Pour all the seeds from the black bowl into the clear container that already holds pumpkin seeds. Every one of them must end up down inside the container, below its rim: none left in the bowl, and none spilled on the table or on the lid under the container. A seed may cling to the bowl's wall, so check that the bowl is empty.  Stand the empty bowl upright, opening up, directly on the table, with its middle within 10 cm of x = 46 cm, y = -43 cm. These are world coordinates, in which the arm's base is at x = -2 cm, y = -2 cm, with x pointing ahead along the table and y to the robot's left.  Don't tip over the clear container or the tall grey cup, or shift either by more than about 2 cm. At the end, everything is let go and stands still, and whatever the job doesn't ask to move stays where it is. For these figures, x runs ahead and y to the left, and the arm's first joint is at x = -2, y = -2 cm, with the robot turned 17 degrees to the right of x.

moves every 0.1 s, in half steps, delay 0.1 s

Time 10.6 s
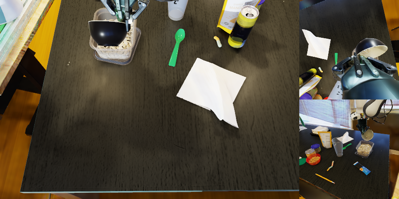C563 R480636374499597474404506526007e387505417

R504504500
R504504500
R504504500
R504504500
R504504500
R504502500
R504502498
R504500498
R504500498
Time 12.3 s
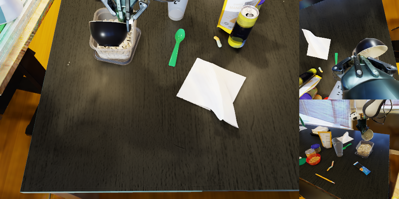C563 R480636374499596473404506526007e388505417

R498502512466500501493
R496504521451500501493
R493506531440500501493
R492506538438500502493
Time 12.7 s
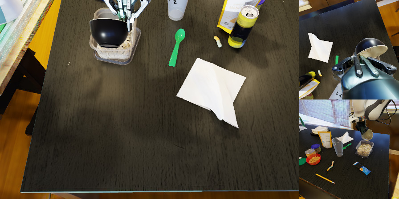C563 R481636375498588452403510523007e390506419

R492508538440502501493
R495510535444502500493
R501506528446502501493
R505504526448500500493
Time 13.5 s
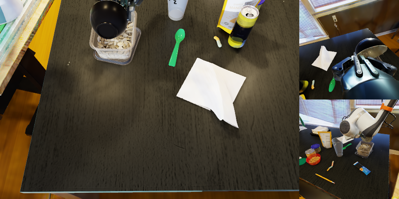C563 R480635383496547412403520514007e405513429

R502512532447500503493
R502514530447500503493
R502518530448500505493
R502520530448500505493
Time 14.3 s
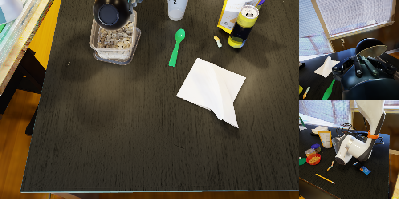C563 R481637392497502400403523503007e424531442

R496506495495502504493
R493502494
R491500493506502504493
R489500489514502503493
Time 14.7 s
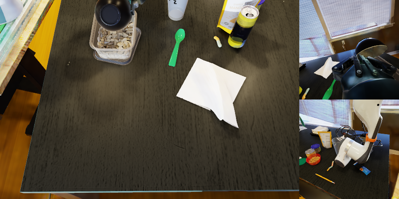C563 R482637391497500400403524503007e424532442

R490500480536502502493
R487498469557502502493
R482496453584502504493
R472490444603502502493
R465486443616500501493
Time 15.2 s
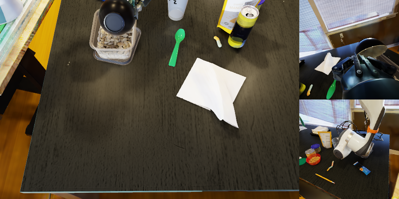C563 R485639386496530405403522511007e416523434

R460484447618498498493
R460478456618496496493
R462478466615494495493
R472478479603492491493
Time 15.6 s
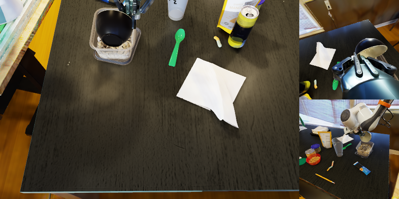C563 R482638376493578438404511525007e398509421

R482480488591492490493
R488486498567492489493
R495492504548492491493
R498496512527494491493
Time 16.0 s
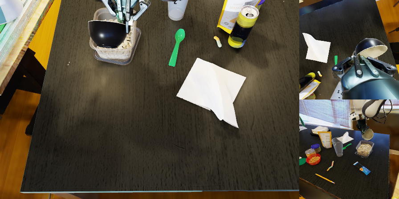C563 R479636372495596473404503528007e389506417

R501498513514494492493
R502496510508496492493
R501496508506496493493
R499496509506498493493
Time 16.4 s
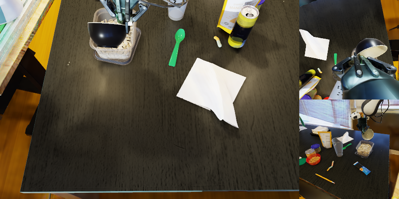C563 R480636373496597477404502527007e388506416

R500494506504498494493
R498494505504498494493
R495494504
R495494504
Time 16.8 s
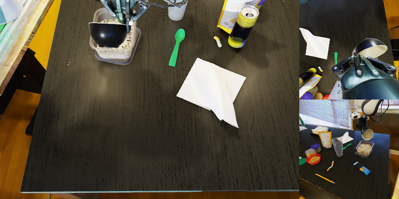C563 R480636373498598479403504526007e388505416

R497496503
hold
hold
hold
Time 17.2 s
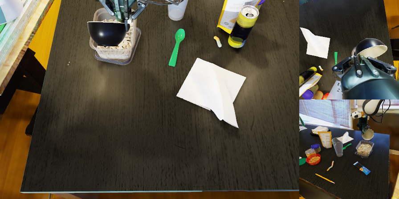C563 R479635374499598480403505525007e386505417

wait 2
R504502490503504501493
R507500480504508500493
R512498456514520498493
R520496433522530500493
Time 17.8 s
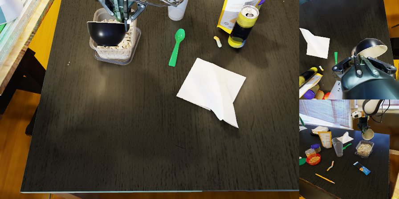C563 R479635373500598483405505529007e387505415

R525498405532546498493
R527504384538558497493
R526512381543568493493
R522518382546572490493
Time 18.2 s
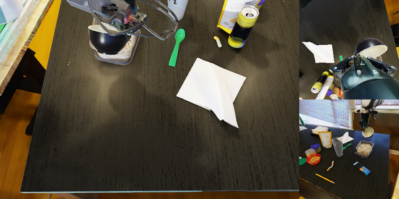C563 R481633359504600500417503555007e389507410

R518522393543574484493
R515524401544574481493
R511524408542572476493
R508522412540572472493
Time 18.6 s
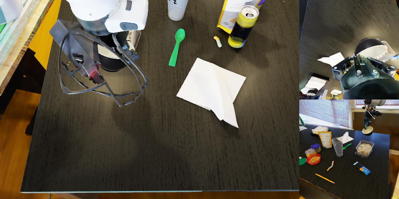C563 R482635343521596517445497584007e393511402

R510526405535570466493
R513528397531570461493
R531556394525554466493
R545582394518538471493
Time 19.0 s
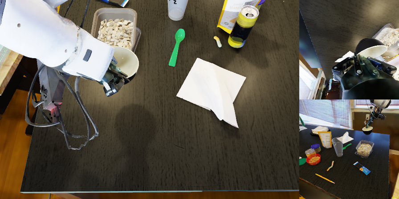C563 R481637328547586520477490597007e394515394

R557602428510520483493
R562614461507510491493
R555606487
R548588501
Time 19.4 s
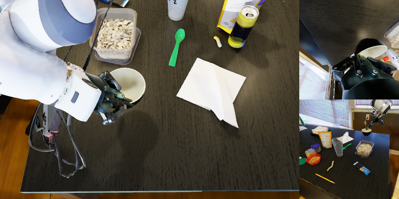C563 R485650320555581519485487598007e399522385

R535568500
R527552497
R520542496
R518538497
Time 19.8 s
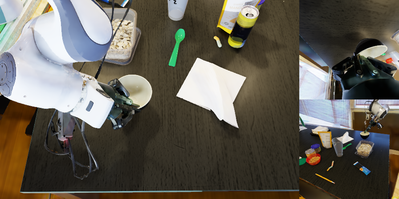C563 R488657321555581519485487598007e403527381

R516536497
R514536498
R514532498
R514530498
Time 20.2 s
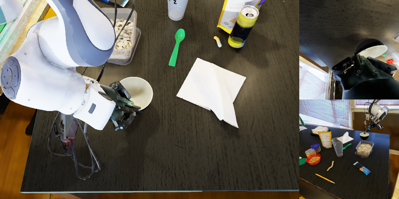C563 R488660322555581519485487598007e404528380

R514526496
R514522496
R512518497
R512516497
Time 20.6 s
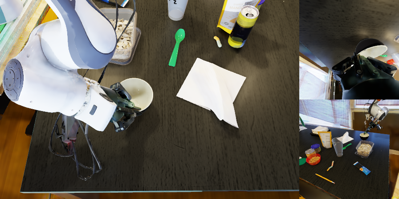C563 R489661321555581519485487598007e404529380

R512516497
R510516498
R508512499
R504508500
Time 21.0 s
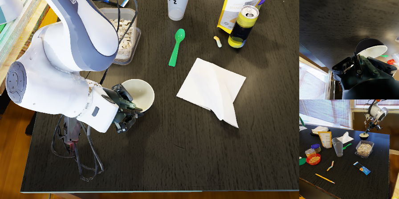C563 R490662321556581519485487598007e405530379

R501508502
R499508503
R497508503
R497508503
R497508503
R497508503
R497506503
R497506503
R497506503
R497506503501500502540
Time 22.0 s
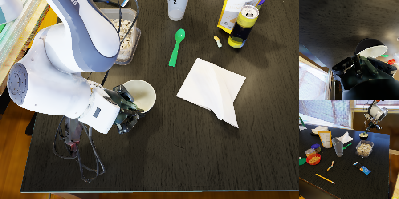C563 R491663321556581519485487598007e405531379

R497506503501500502540
R497506503501500502540
R502494499500500500540
R505482496497500499540
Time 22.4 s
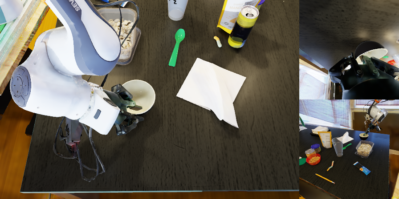C563 R489666322555581520485485598037e406532378

R506480493497500499540
R501482497498500501540
R498486501498500501532
R495490504501500502523
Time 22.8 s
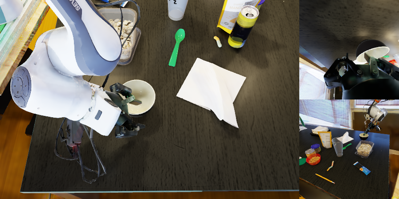C563 R491664320556581519485487598074e406532378

R494494507501500502513
R492498508501500502505
R492502508
R492502506
